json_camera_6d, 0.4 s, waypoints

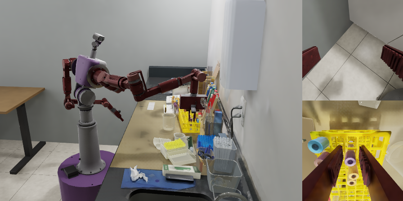R 253 117 1666, -2 94 35, -100 -2 -2, 22. L -331 193 2856, 48 65 59, 54 31 -78, 92. Base. Head -42 33. Camera 762, 0 -94 -34
{"right": {"position": [0.253, 0.117, 1.666], "rotation": [0.015, 0.349, -0.937, -1.000, -0.016, -0.022], "gripper": 0.022}, "left": {"position": [-0.331, 0.193, 2.856], "rotation": [0.691, -0.693, 0.207, 0.545, 0.310, -0.779], "gripper": 0.092}, "base": [0.000, 0.000, 0.000], "head": [-0.731, 0.576]}

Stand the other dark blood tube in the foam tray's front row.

{"right": {"position": [0.249, 0.083, 1.659], "rotation": [0.014, 0.351, -0.936, -1.000, -0.020, -0.022], "gripper": 0.028}, "left": {"position": [-0.331, 0.193, 2.856], "rotation": [0.690, -0.694, 0.208, 0.546, 0.310, -0.778], "gripper": 0.092}, "base": [0.000, 0.000, 0.000], "head": [-0.729, 0.574]}
